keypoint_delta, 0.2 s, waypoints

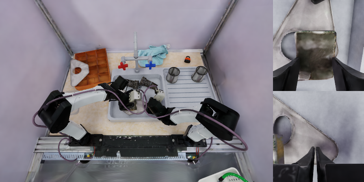R 37 824 346, -33 60 73, 87 49 0, 5. L -74 791 341, 57 82 1, 4 -1 -100, 56. Camera 855, -3 87 49, 100 3 0

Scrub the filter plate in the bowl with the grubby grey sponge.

R515514489501510494510512493 L504519503499500511499500490
